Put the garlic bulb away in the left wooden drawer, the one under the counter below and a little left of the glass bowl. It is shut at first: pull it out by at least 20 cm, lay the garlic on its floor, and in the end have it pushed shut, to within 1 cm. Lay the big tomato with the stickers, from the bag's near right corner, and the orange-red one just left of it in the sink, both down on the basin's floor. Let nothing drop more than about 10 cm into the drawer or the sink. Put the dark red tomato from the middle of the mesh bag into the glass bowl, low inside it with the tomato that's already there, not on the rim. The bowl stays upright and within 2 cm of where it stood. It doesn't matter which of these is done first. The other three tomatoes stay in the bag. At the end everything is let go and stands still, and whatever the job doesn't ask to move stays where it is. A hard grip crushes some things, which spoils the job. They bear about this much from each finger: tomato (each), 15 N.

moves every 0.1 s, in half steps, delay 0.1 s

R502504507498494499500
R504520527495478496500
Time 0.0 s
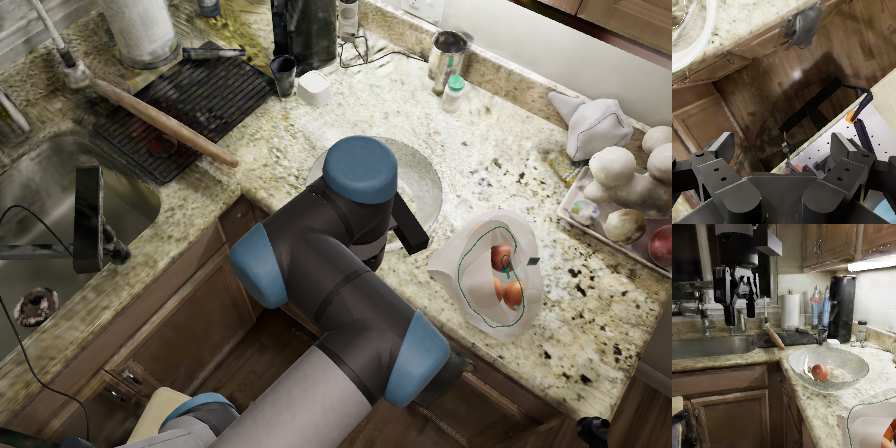C559 R503679327500600498546498411085

R503544558491454492500
R495574598485424490500
R480608638479394485500
R451646674474368481500
R414680697470348477500
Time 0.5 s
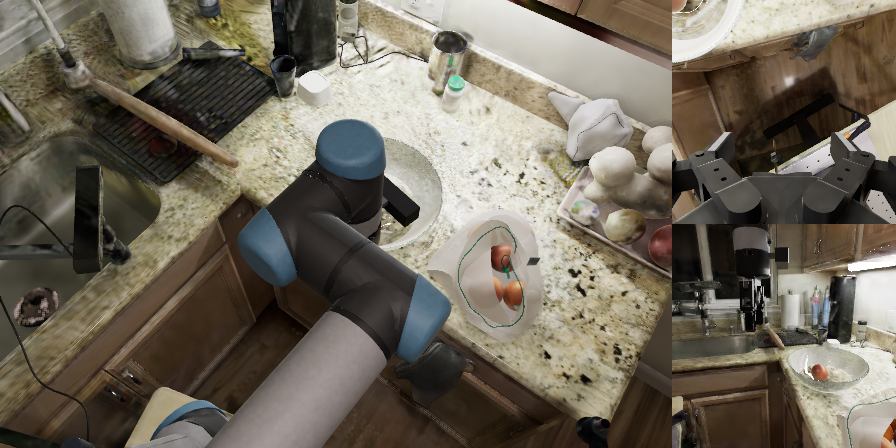C559 R503686337505600494568492427085

R417650656474378481500
R381672658471368478500
R343690650468362476500
R366656614474390481500
R330676607473378477500
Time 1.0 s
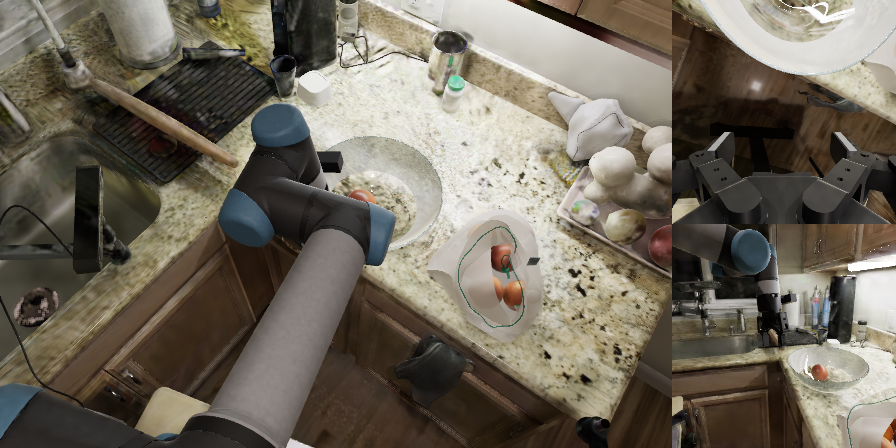C559 R490710363523597490596476490085

R369632570480412483500
R340650561477400478500
R322662548475396476500
R354632533480416480500
R347636519478416479500
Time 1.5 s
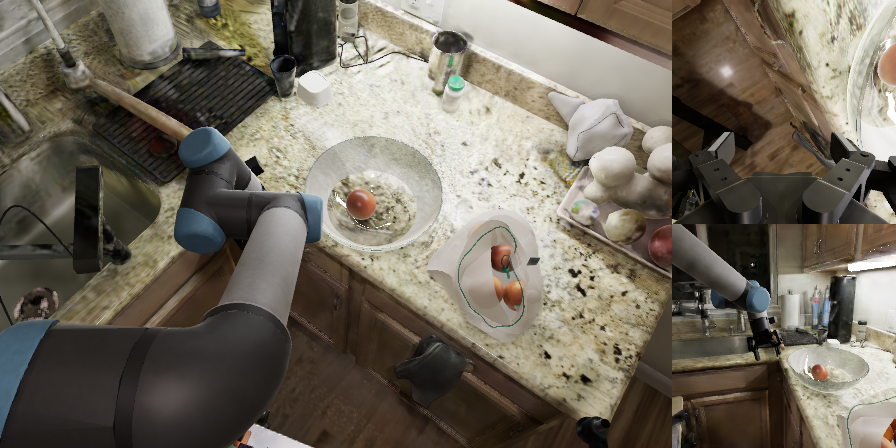C559 R467732376538592495584467543085

R362622508482424482500
R385600499485438484500
R417572495489456488500
R448546493494472492500
R472528492495486496500
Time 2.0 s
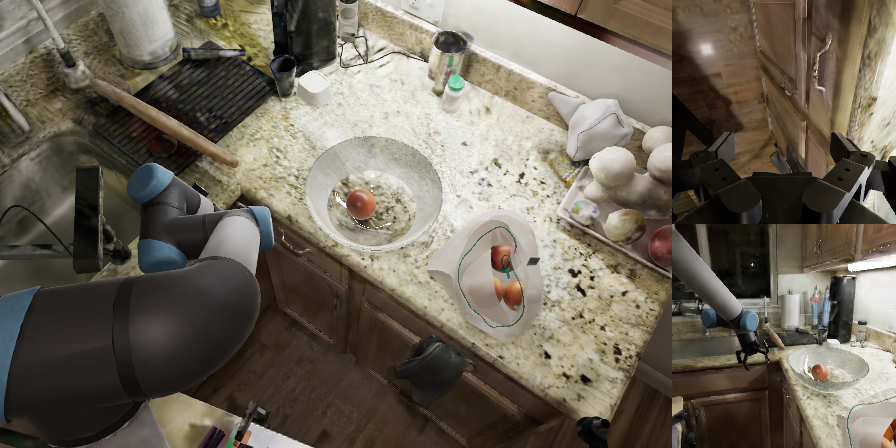C559 R449748379547588503560466572085

R485516493497492497500
R492510494
R495508493
R498506493
R497504495
